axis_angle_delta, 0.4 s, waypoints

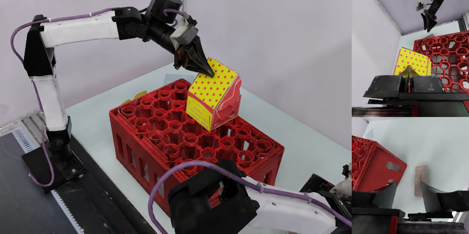R 351 -359 162, 68 55 -48, 42 -84 -35, 73. L 353 0 360, 29 -90 -31, -89 -14 -43, 0. Camera -179 -491 817, 49 58 -65, 77 -64 1

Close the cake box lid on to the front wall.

right position: 0.9 -1.1 -4.4; rotation: -0.65 -0.74 -0.20 16.5; gripper: 8.6
left position: 2.1 0.0 0.0; rotation: -0.47 0.74 0.48 10.7
